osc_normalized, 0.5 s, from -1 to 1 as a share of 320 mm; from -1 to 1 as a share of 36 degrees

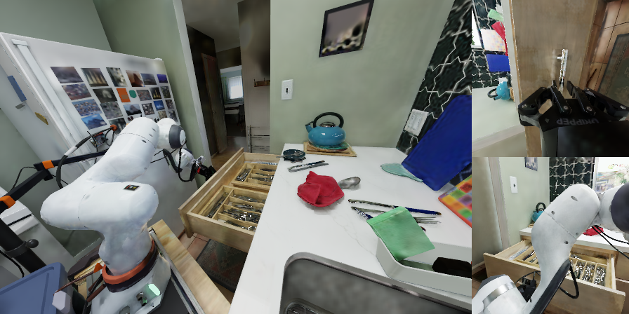R 539 272 -142, 28 -87 -41, -16 38 -91, 33. Camera 42 -438 396, 64 65 -41, 68 -73 -10

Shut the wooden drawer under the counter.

[0.001, 0.001, 0.000, 0.004, 0.002, -0.009, 1.00]
